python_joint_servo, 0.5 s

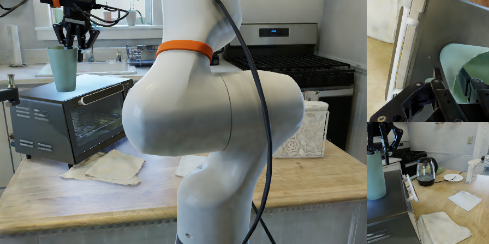R joints 22 26 16 -77 -1 106 42, 572 421 310, 1 13 -99, 8 99 13, 26. Camera -501 -3 468, 95 9 -31, 10 -100 0
arm.servo_j([0.385, 0.454, 0.278, -1.335, -0.015, 1.848, 0.725])
arm.gripper.move(0.026)

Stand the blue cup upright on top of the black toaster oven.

arm.servo_j([0.384, 0.443, 0.277, -1.337, -0.018, 1.845, 0.718])
